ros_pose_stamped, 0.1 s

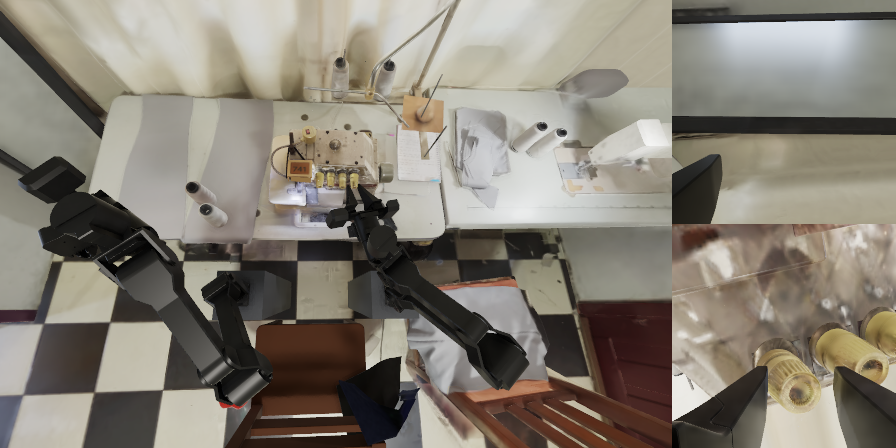R 264 -93 170, 95 29 -11, -25 93 25, 26. L 187 443 351, 54 83 -11, 21 -1 98, 71. Camera -3 -11 812, 26 -5 -96, 0 -100 5
right_pose: {position: {x: 0.2639, y: -0.0925, z: 0.1698}, orientation: {x: -0.013, y: 0.745, z: 0.182, w: 0.642}}
right_gripper: {position: 0.0264}
left_pose: {position: {x: 0.1868, y: 0.4432, z: 0.3505}, orientation: {x: 0.276, y: 0.691, z: 0.655, w: 0.131}}
left_gripper: {position: 0.0709}

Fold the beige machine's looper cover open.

right_pose: {position: {x: 0.2574, y: -0.0953, z: 0.1717}, orientation: {x: -0.016, y: 0.745, z: 0.182, w: 0.642}}
right_gripper: {position: 0.0273}
left_pose: {position: {x: 0.1868, y: 0.4432, z: 0.3508}, orientation: {x: 0.276, y: 0.692, z: 0.655, w: 0.131}}
left_gripper: {position: 0.0708}
